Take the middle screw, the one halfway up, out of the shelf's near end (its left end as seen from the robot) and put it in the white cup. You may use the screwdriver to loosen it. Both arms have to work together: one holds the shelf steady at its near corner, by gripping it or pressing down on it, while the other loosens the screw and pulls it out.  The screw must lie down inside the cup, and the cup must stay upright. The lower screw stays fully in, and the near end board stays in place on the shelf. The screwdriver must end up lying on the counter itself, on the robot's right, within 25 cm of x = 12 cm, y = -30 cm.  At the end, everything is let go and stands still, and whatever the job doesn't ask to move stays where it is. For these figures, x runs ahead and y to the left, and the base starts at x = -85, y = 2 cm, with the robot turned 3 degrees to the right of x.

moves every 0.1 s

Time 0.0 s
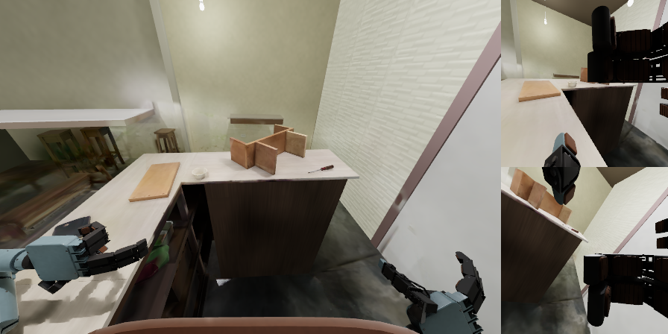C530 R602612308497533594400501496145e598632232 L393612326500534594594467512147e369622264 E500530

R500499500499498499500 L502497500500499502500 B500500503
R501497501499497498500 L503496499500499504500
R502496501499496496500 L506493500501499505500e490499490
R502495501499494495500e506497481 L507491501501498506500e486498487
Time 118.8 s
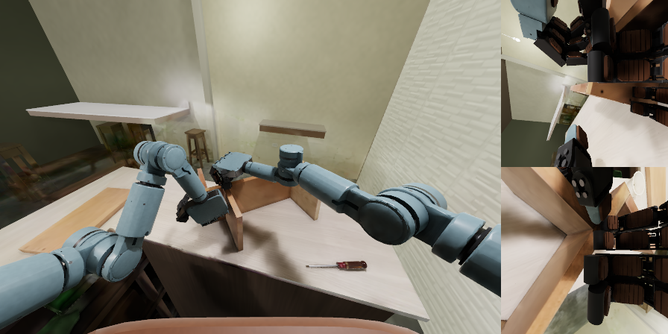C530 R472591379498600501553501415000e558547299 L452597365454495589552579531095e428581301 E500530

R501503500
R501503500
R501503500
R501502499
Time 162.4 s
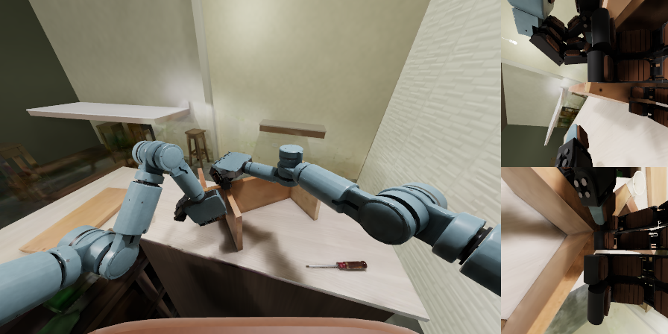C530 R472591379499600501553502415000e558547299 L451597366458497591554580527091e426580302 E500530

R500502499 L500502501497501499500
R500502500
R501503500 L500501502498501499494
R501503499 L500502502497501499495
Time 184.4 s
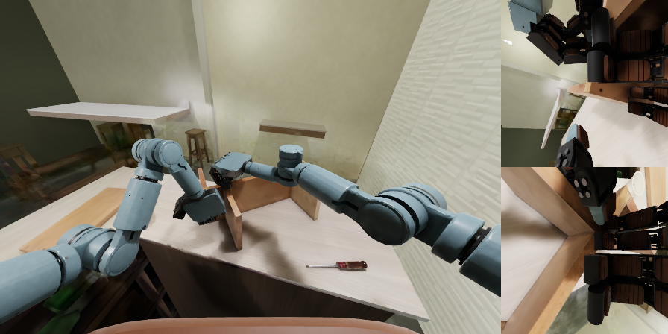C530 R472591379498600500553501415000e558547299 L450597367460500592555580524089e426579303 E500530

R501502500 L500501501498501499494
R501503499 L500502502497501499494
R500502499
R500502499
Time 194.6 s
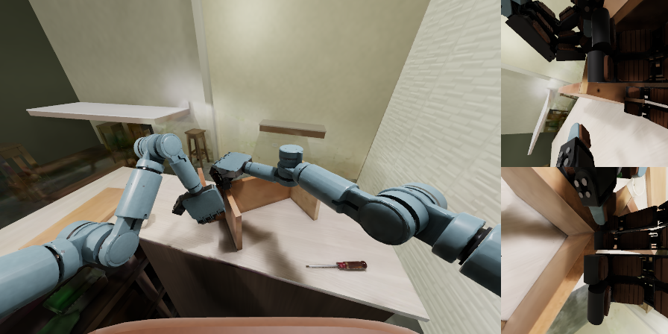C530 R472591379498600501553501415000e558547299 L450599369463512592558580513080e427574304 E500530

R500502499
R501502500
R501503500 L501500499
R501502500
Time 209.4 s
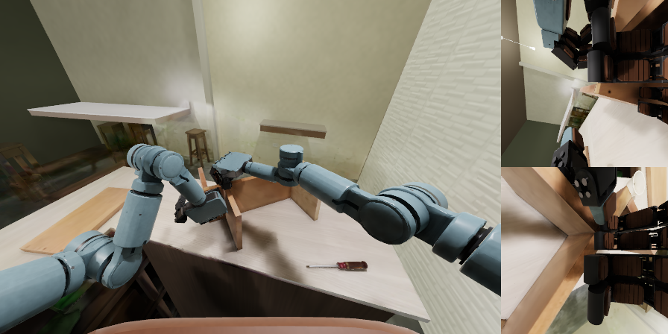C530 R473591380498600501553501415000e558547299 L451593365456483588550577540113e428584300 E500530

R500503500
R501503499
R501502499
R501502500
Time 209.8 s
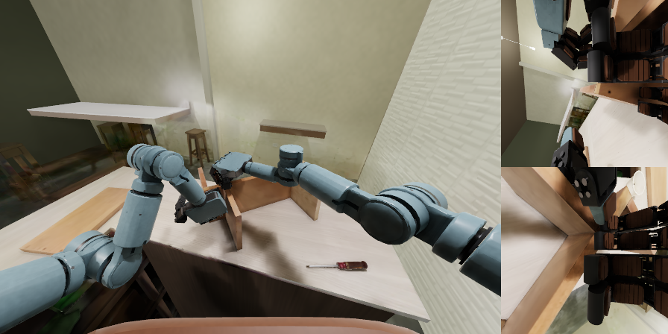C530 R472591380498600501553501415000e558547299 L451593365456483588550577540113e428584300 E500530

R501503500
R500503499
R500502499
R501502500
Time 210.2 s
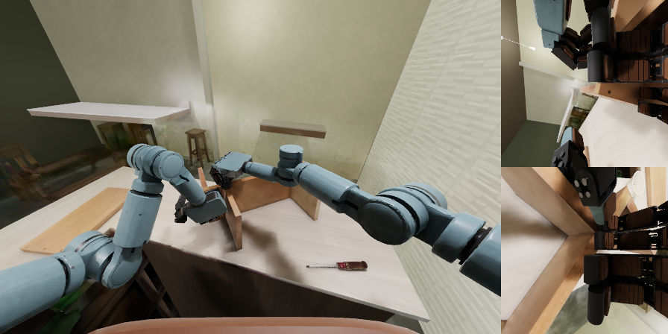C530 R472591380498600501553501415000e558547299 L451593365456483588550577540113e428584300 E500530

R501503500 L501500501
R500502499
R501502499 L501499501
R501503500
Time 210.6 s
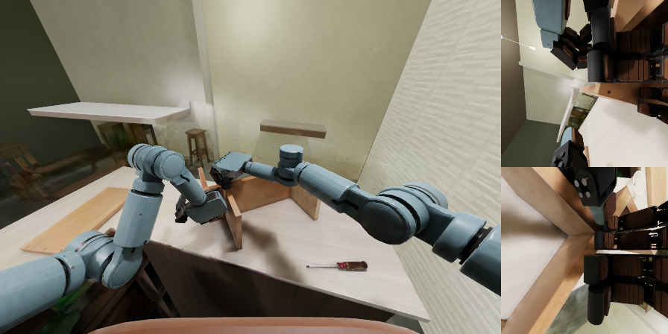C530 R472591380498600501553501415000e558547299 L451593366455483588550577540113e428584300 E500530

R500503500
R500502500
R501502499
R501503499
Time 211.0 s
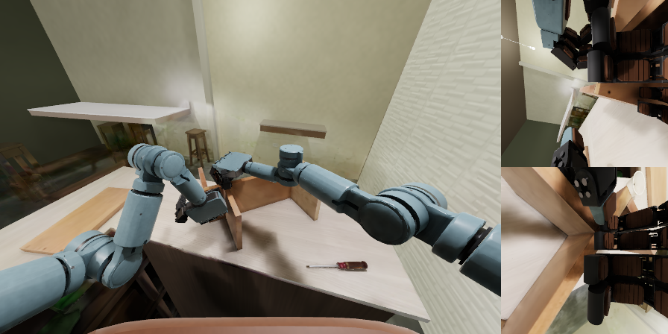C530 R472591380498600501553502415000e558547299 L451593366455483588550577540113e428584300 E500530

R501502500
R500502500
R500503499
R501503499
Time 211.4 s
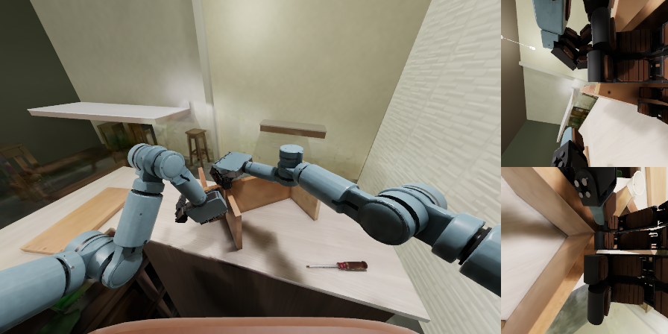C530 R472591380498600501553502415000e558547299 L451593366456483588550577540113e428584300 E500530

R501502499
R501502500
R500502500
R500503499
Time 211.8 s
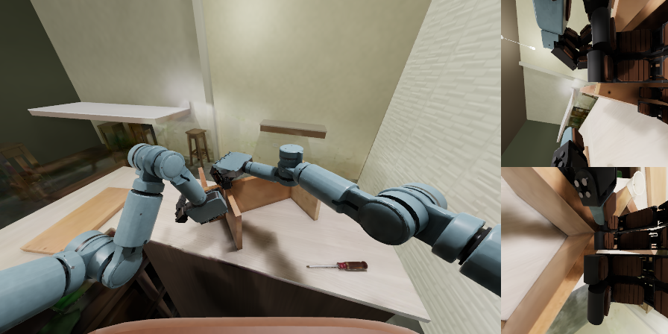C530 R473591380498600501553501415000e558547299 L451593366456483588550577540113e428584300 E500530

R501503499
R501502500
R501502500
R500502499
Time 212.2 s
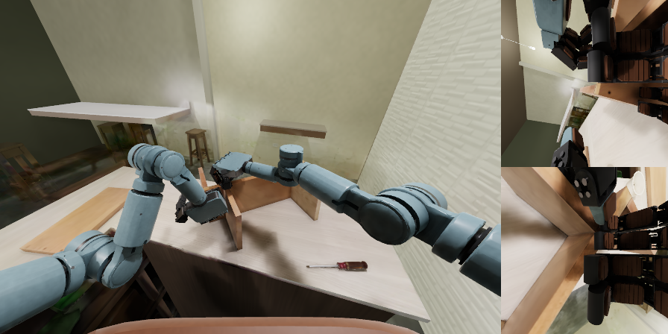C530 R473591380498600500553501415000e558547299 L451593366456483588550577540113e428584300 E500530

R500503499
R501503500 L500499500
R501502500 L499498499
R501502499 L499497499
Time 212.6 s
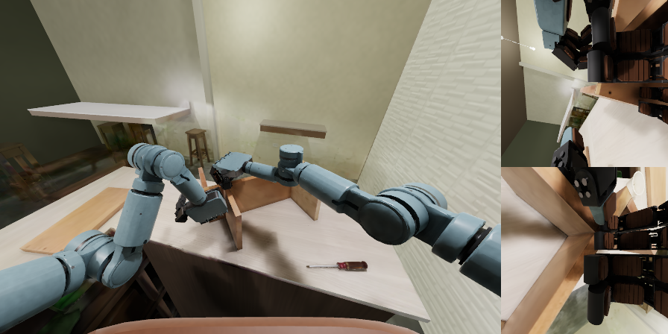C530 R473591380498600501553501415000e558547299 L451592366456482588550577540114e428584300 E500530

R501503499 L499498500
R500502500 L499498500
R500502500 L499498499
R501503500
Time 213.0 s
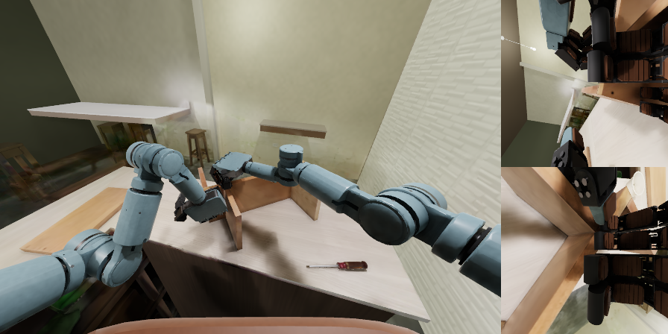C530 R472591380498600500553501415000e558547299 L451591366456482588550577540115e428583300 E500530

R501503499
R500502499
R501502500
R501503500
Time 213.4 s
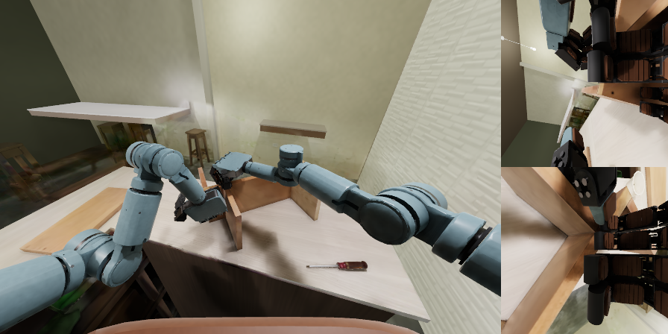C530 R472591380498600500553501415000e558547299 L451591366456482588550577540114e428583300 E500530

R500502499
R500502499
R501503500
R501502500
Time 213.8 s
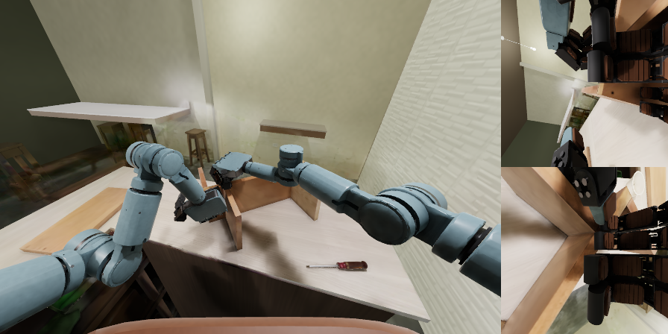C530 R472591380498600500553501415000e558547299 L451591366456482588550577540114e428583300 E500530

R501502500
R501503500
R500503499 L499499500
R500502499 L499498500
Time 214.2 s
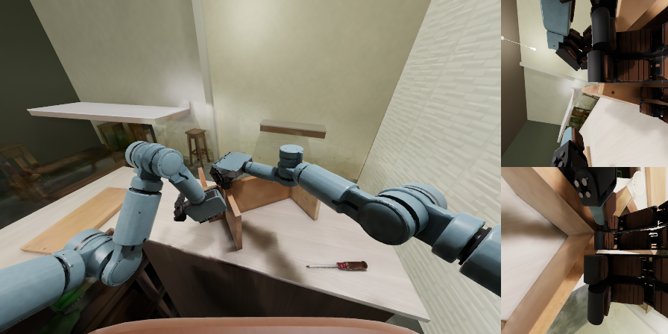C530 R472591380498600501553501415000e558547299 L451591366456482588550577540115e428583300 E500530

R501502500 L500498500
R501503500 L500498500
R501503499
R501502499
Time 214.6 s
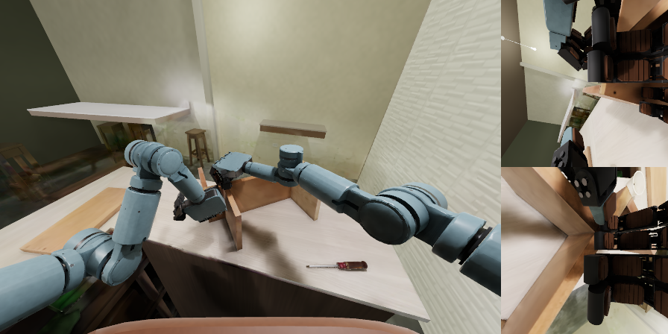C530 R472591380498600501553502415000e558547299 L450590366456482588549577541115e428583301 E500530

R500502500
R500503500
R501503500
R501502499
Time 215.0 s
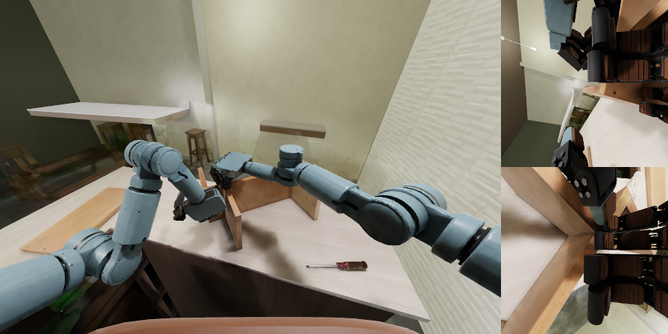C530 R472591379498600501553501415000e558547299 L450590366456482588550577541115e428583301 E500530

R501502499
R501502500
R500502500
R500503499
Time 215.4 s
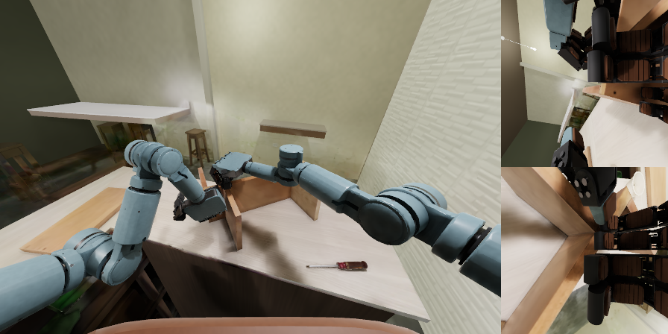C530 R472591379498600500553501415000e558547299 L451590366456482588550577541115e428583301 E500530

R501503499
R501502500
R501502500
R500502499
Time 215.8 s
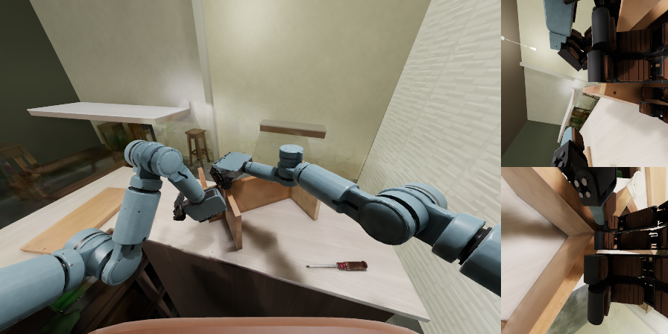C530 R472591379498600500553501415000e558547299 L450590366456482588550577541115e428583301 E500530

R500503500
R501503500
R501502499
R501502499
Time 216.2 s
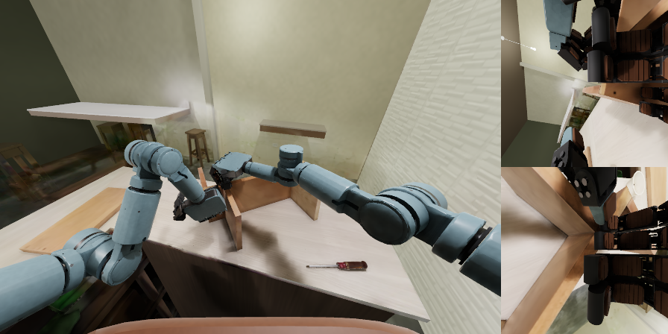C530 R472591379498600501553502415000e558547299 L450590366456482588550577541114e428583301 E500530

R501502500
R500503500
R500503499
R501502499
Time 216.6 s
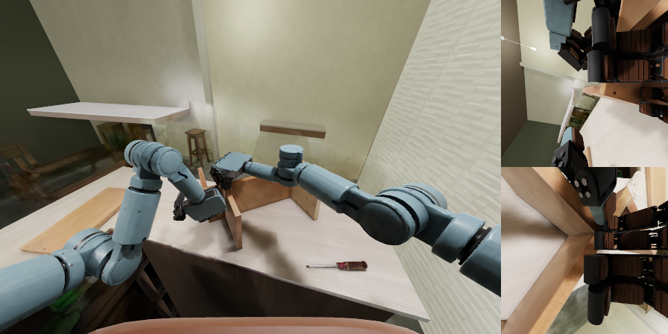C530 R472591379498600501553502415000e558547299 L450590366456482588550577541114e428583301 E500530

R501502500
R501502500
R500503499
R500503499
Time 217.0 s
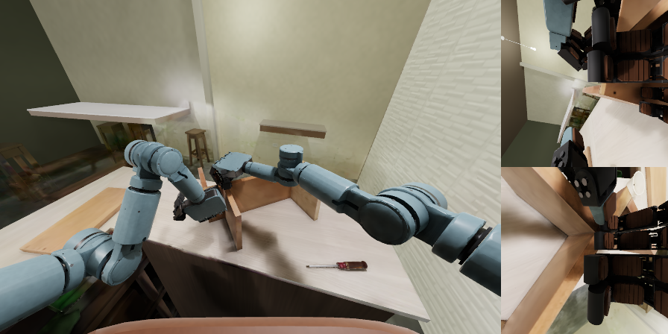C530 R472591379498600501553501415000e558547299 L451590366456482588550577540114e428583301 E500530

R501502500 L500501497
R501502500 L501502494
R501502500 L501501496
R500503499 L500499498501499501505
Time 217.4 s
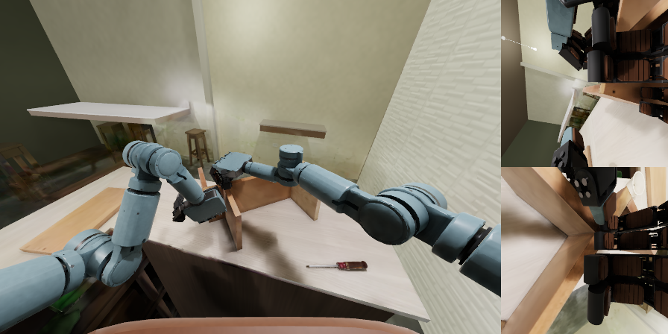C530 R472591379498600500553501415000e558547299 L450590364455482588549577541114e428583300 E500530

R500502499 L499496498503498501505
R501502500 L499495498503498501510
R501503500 L498494499503498501509
R501503499 L498494499503498501513
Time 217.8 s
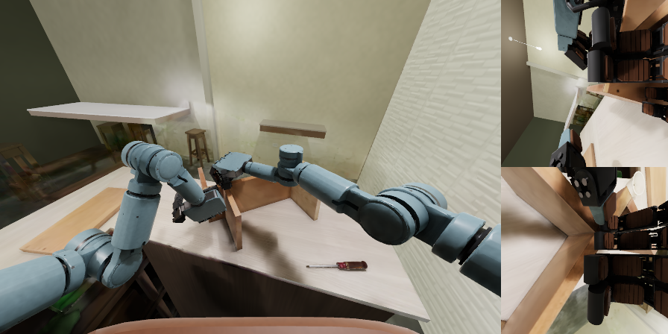C530 R472591379498600501553501415000e558547299 L450588364453477585547575546125e428584300 E500530

R500502499 L498494498503498501510
L499497499
R501503500 L500501501500500500496
R501503500 L500502501499501500500
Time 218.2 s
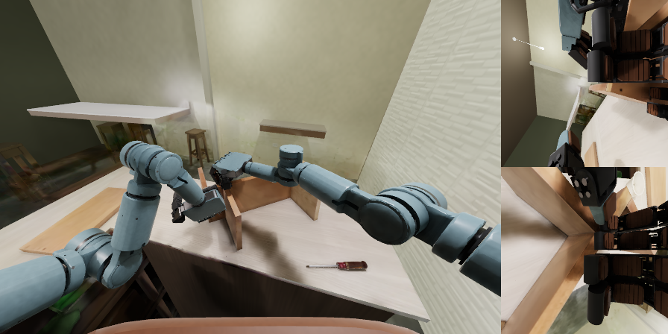C530 R472591379498600500553501415000e558547299 L449587363452475584546575548129e428584300 E500530

R501502500 L500502500
R501502500 L500502500499500499500
R501502500 L500502501
R500503499 L500502501
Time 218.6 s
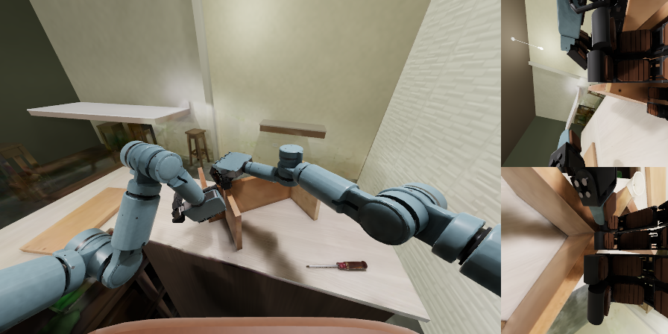C530 R472591379498600500553501415000e558547299 L450588363452476585546575547128e428584300 E500530

R500503499 L501502500
R501502500 L501502501499500500500
R501502500 L500502501
R501502500 L500502500499500500500
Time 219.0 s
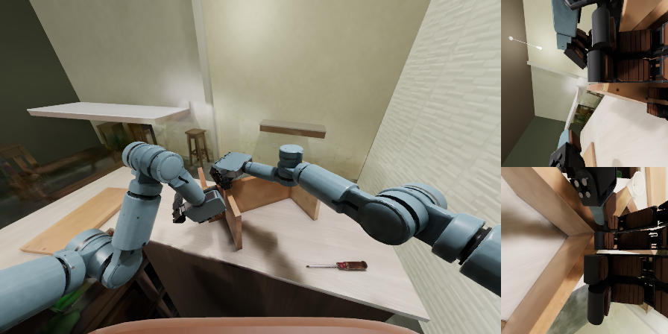C530 R472591379498600500553501415000e558547299 L450589364452477585546576546128e428584300 E500530

R501502499
R500503499
R500503500
R501502500
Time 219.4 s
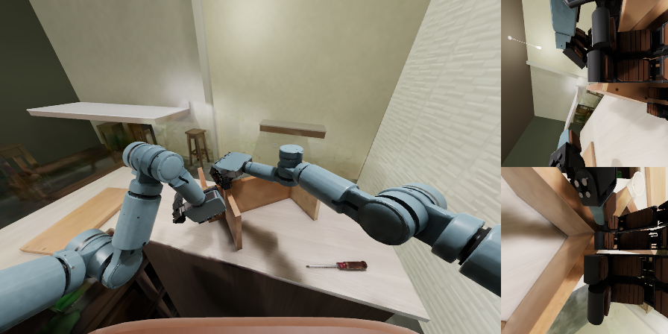C530 R472591379498600500553501416000e558547299 L449589364452478585546576546128e428584300 E500530

R501502499
R501503499
R500502500
R500502500
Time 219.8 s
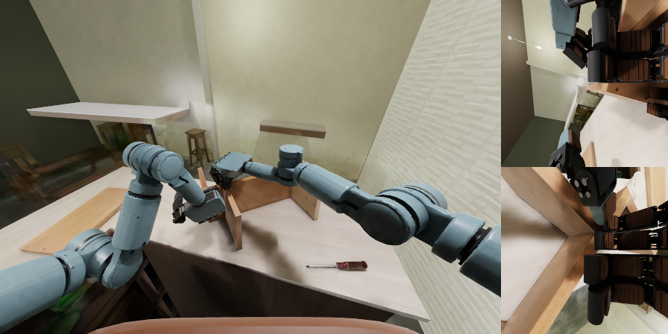C530 R472591379498600500553501415000e558547299 L449589364452478585546576546128e428584300 E500530

R501503500
R501503499
R501502499
R501502500
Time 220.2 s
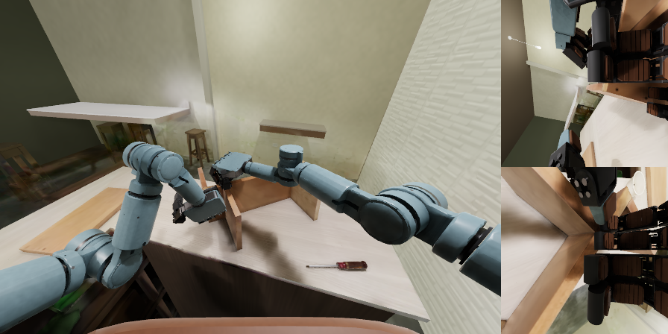C530 R472591379498600501553501415000e558547299 L449589364452478585546576546128e428584300 E500530

R500503500
R500503499
R501502499
R501502500
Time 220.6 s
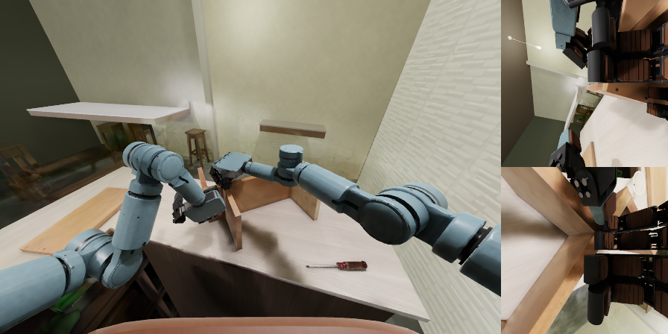C530 R472591379498600500553501415000e558547299 L449589364452478585546576546128e428584300 E500530

R501503500
R500503499
R500502499
R501502500 L500500501
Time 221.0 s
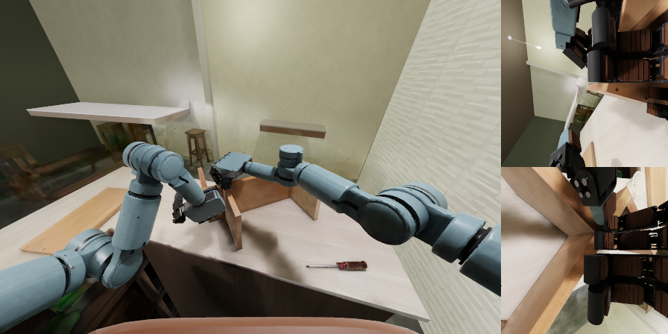C530 R472591379498600500553501415000e558547299 L449589364452478585546576546128e428584300 E500530

R501502500 L501500502
R501503500
R501503500 L500499502
R500502499 L499499502
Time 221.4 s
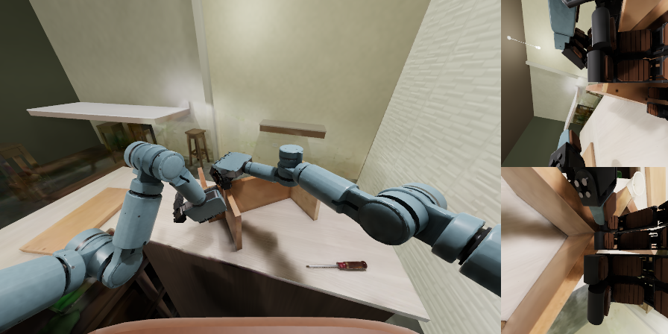C530 R472591379498600500553501415000e558547299 L450589364452478585546576545128e429583300 E500530

R500502499 L499500501
R501502500 L499501502
R501503500 L499500502
R501503500 L499500502
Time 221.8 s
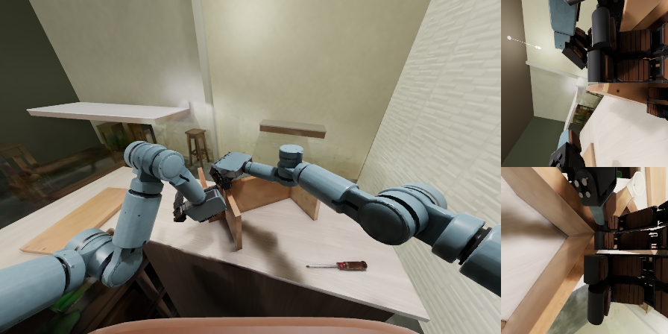C530 R472591379498600500553501415000e558547299 L450589365453478585546576545128e428583300 E500530

R501502499
R501502499
R500502500
R500502500
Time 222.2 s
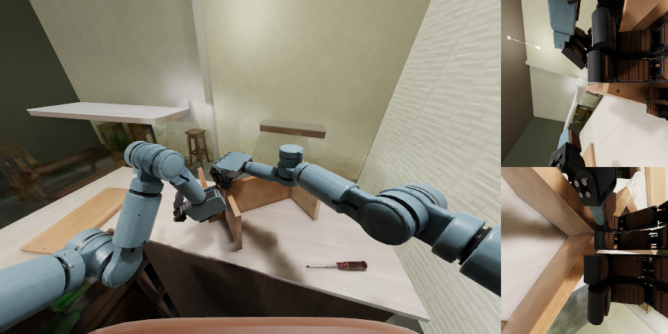C530 R472591379498600500553501415000e558547299 L450589365453478585547576545127e428583300 E500530

R500503499
R501503499
R501502500
R501502500
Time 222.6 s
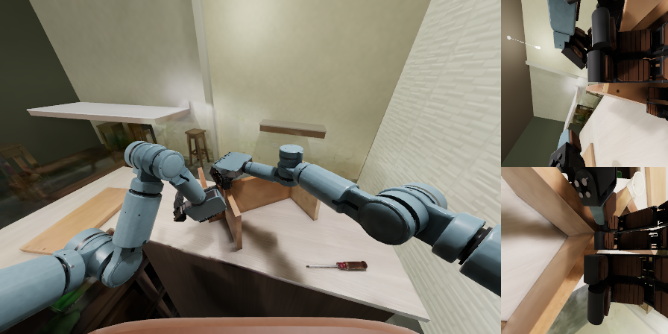C530 R472591379498600500553501415000e558547299 L450589365453478585547576545127e428583300 E500530

R501503500
R500503499
R500502499 L499500499
R501502500 L499500499
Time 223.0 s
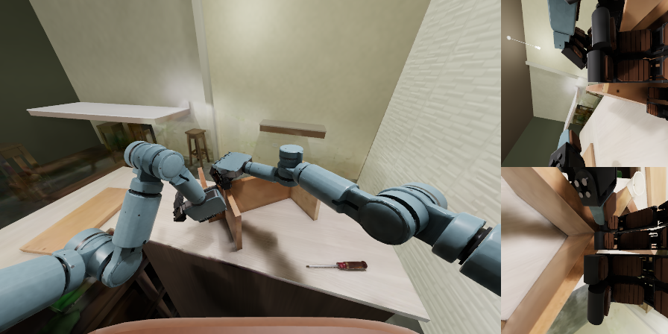C530 R472591379498600500553501415000e558547299 L450589365453478585547576545128e428583300 E500530

R501503500 L499501499
R501502500 L498501499
R501502500 L498501499
R500503499 L498500499
